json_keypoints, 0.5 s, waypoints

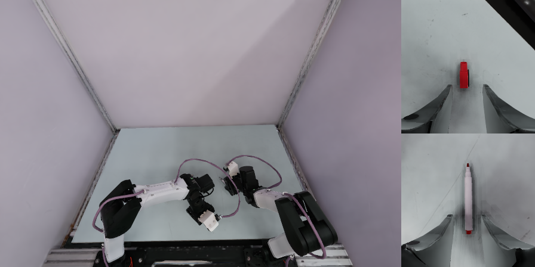R 314 -176 24, 60 49 -63, 62 -79 -2, 34. L 156 -31 38, -39 -31 -87, -64 76 1, 35. Camera -86 -54 864, 68 2 -74, -1 -100 -3
{"right": {"points": [241.2, -235.4, 99.5, 296.8, -155.1, 24.8, 330.2, -197.4, 23.6]}, "left": {"points": [202.5, 6.6, 142.0, 138.4, -9.4, 38.0, 174.2, -51.8, 37.3]}}

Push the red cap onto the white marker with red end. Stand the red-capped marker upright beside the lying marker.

{"right": {"points": [255.2, -226.9, 87.6, 314.8, -145.3, 17.4, 348.2, -187.9, 17.1]}, "left": {"points": [200.9, 0.2, 118.1, 136.4, -15.8, 14.3, 172.7, -58.1, 13.3]}}
